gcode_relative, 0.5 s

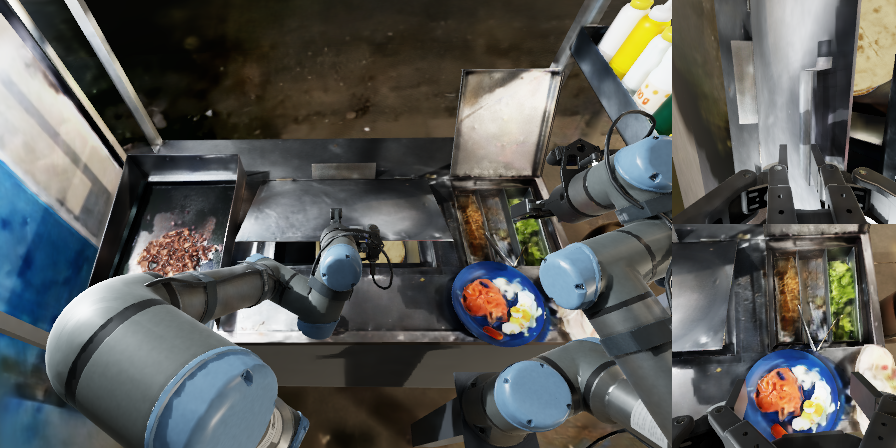R 326 -363 539, 36 1 -93, 1 -100 0, 88. L 403 66 386, 73 6 -68, -68 0 -74, 21. Camera -114 38 1181, 55 3 -83, 2 -100 -2

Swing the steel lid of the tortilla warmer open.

T1 G91 G1 X-4.2 Y0.9 Z-11.7 A-0.2 B1.3 C-0.6 S87.6
T2 G91 G1 X15.2 Y0.4 Z24.7 A-1.1 B3.8 C-0.8 S20.1
